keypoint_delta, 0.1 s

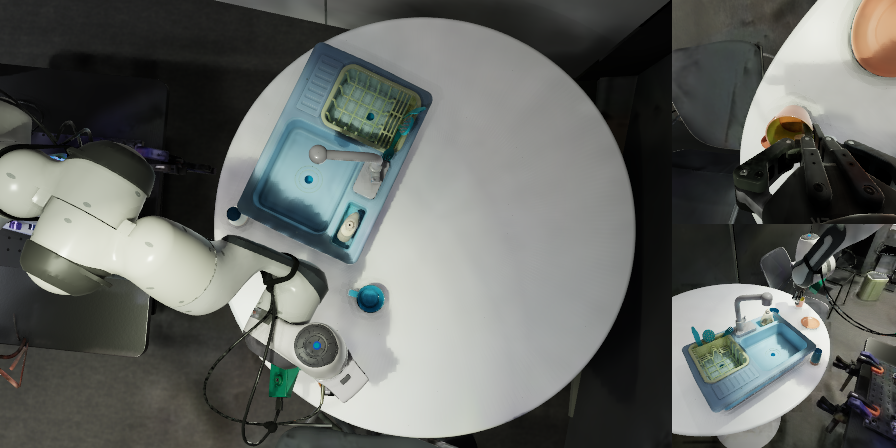R -6 1467 -185, 7 97 -21, 5 21 98, 4. Camera 1516, 0 100 7, 100 0 0

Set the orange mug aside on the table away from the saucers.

R493510499516500509517497500
